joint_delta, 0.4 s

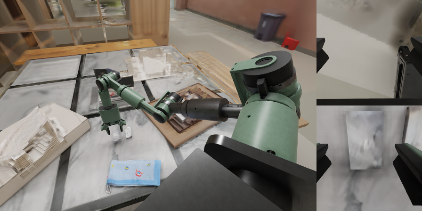R joints 152 -85 -89 -44 11 104 38, 689 -259 57, 0 -1 -100, -43 -90 1, 62. L joints 49 82 -88 -109 -32 143 -37, 496 440 173, 0 -1 -100, -2 -100 1, 75. Torso joints 367. Base. Head -44 40. Camera 87 -40 757, 55 -53 -65, -69 -72 0

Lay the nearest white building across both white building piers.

R504501500492500511501501 B500500500 E501500
